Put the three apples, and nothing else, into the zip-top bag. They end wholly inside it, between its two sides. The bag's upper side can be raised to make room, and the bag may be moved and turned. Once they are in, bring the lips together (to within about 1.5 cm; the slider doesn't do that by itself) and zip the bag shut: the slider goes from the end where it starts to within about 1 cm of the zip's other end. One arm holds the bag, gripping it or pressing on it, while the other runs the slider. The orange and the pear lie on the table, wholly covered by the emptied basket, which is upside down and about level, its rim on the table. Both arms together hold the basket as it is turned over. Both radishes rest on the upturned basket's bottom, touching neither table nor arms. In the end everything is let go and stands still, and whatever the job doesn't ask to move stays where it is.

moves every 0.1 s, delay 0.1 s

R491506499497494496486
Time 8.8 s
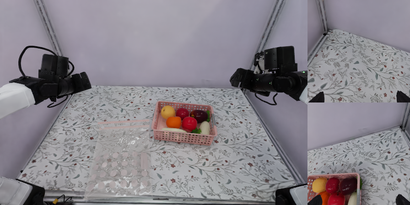C541 R588598395494554584596527490090 L420603401494552585595477520089

R483513499495488491486
R476519499492483487477
R470521499491480485486
R469519498492478484481
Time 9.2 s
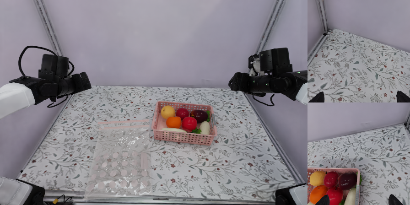C541 R583604394489561578598519499063 L420603401494552585595477520089

R470514497493478484489
R471511496494477484487
R471511495494477484493
R471513494494476485494
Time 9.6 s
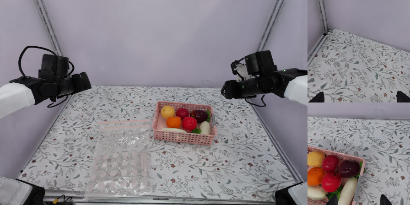C541 R574611393483571569598504521046 L420603401494552585595477520089

R472514492494476485500
R472514491495475485500
R472514491495475486500
R472513490495475486500
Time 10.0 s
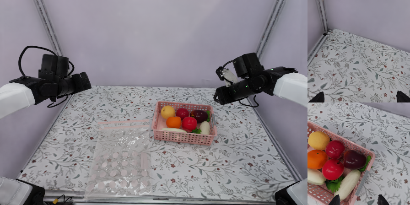C541 R567616391479577560592494539045 L420603401494552585595477520089

R473513489495475487500
R473513488495475487500
R474514486494474487500
R474514486494474488500
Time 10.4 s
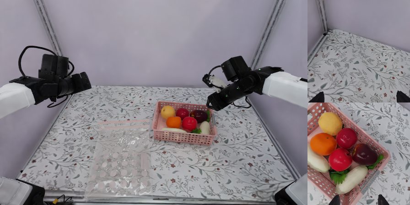C541 R559622387476584549577486562045 L420603401494552585595477520089

R475514485494473488500
R476514483494473489500
R476514481494473489500
R476514480494473490500
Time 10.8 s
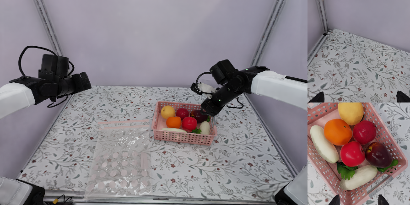C541 R553627383475589539561484577045 L420603401494552585595477520089

R476514479494473490500
R483509485496480493500
R485507485496481494500
R487506486496482495500
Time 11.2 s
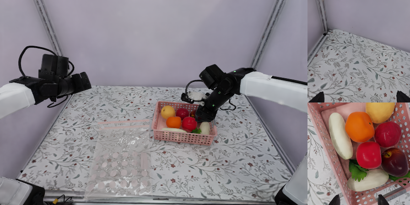C541 R547632379475592529543484589045 L420603401494552585595477520089

R486505487496482495500
R488504489496486496500
R490504489497488497500
R492502490497490497500
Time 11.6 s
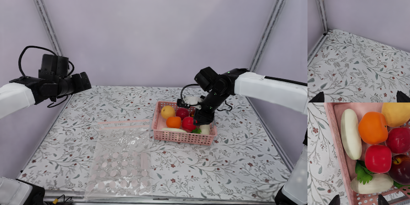C541 R544634376476594523529485594045 L420603401494552585595477520089

R491502490497490497500
R491503490496489497500
R491504490496489497500
R492503490497490498500
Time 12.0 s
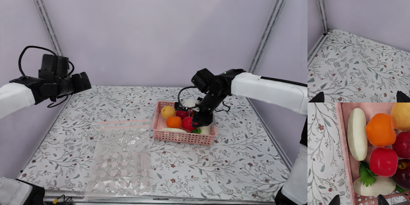C541 R543635375477595520522486596045 L420603401494552585595477520089

R493501491497492498500
R494499493498494499500
R496499495498495499500
R497499496498497500500
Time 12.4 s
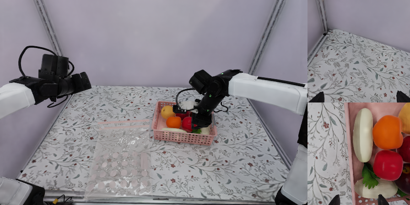C541 R542636373477596518517486597045 L420603401494552585595477520089

R497498496498497500500
R496498496498497500500
R497498497
R498499497
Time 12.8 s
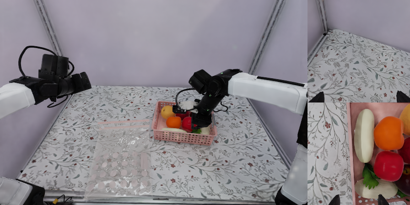C541 R541636373477596516515487598045 L420603401494552585595477520089

R499500497
hold
hold
hold
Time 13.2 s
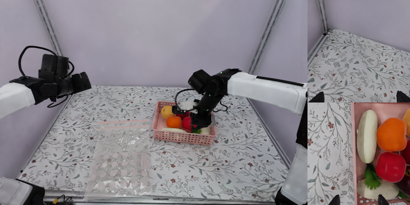C541 R541636372477596515514488598045 L420603401494552585595477520089

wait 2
R499511501497501498500
R497523501494501496500
R496533501491501493500
R495539499490501492500
R496534498491502493500
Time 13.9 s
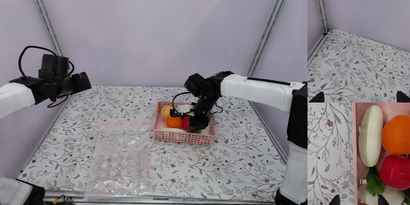C541 R539644373482598508513494599045 L420603401494552585595477520089

R498528498493502495500
R500521500496503496500
R501517501497503498500
R500510501499503499500
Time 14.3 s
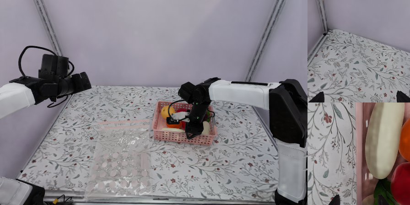C541 R538652372487599501513500599045 L420603401494552585595477520089

R500506501
R501503501500503500495
R501503501500502500495
R501503501500502500490
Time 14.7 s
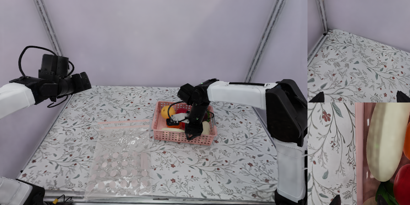C541 R539653372487599501513501599040 L420603401494552585595477520089

R501503501500502500490
R501503501500502500490
R501503500500502499490
R502503499500501499490
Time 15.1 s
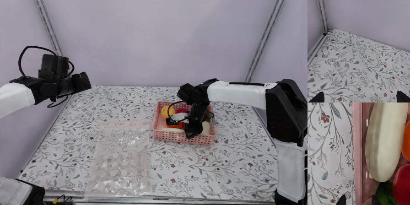C541 R538653372487599501514500599027 L420603401494552585595477520089

R502503499500501499490
R502503498500500499490
R502502498500500499491
R502500499500500499492
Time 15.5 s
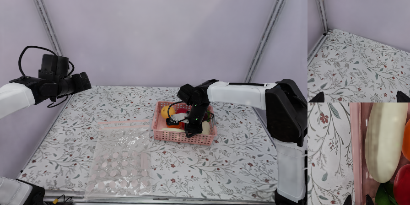C541 R538654372487599501515501599012 L420603401494552585595477520089

R501499500500500499494
R501499500500500500495
R501499500500500500495
R501499500500500500495
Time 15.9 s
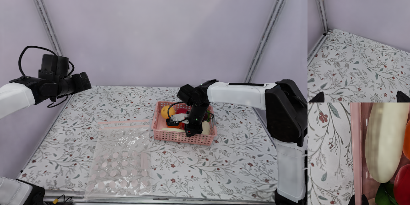C541 R538654373487599503515499599005 L420603401494552585595477520089

hold
R504499491499500500505
R507498484
R512498473499499500500
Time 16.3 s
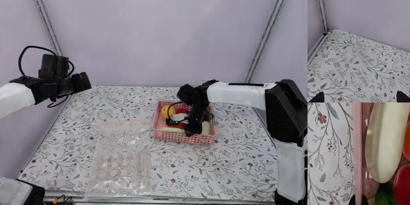C541 R539654372486599504515498599005 L420603401494552585595477520089

R517498463
R521498454497498499500
R522498449496498499500
R516497460496499499500
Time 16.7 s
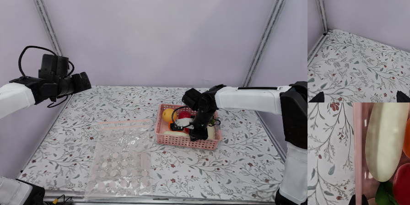C541 R544654361487599505512497599005 L420603401494552585595477520089

R516497460496499499500
R516497459497499500500
R516498461496499500500
R518497456496499500500
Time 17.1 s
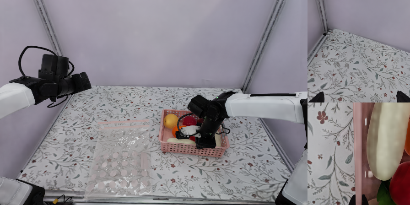C541 R549654352487599505510497599005 L420603401494552585595477520089

R518497456496499500500
R516498458496499500500
R518497455496499500500
R518498454496500500500
